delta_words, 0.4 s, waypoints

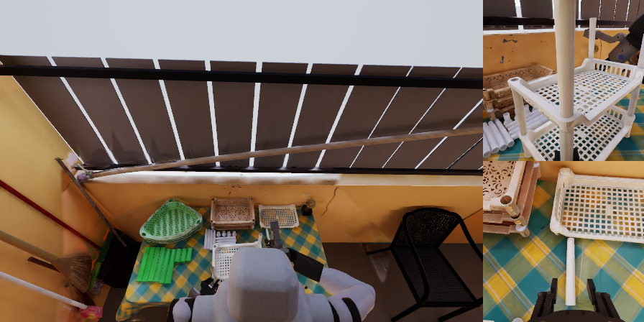R 200 1201 487, -7 77 63, 99 1 11, 41. L -106 1161 266, 57 26 78, 81 0 -59, 16. Camera 1280, 1 73 68, 100 -2 0

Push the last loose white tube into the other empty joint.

R left 1 down 52 away 9 tipaway 0 close 6 L right 0 close 16
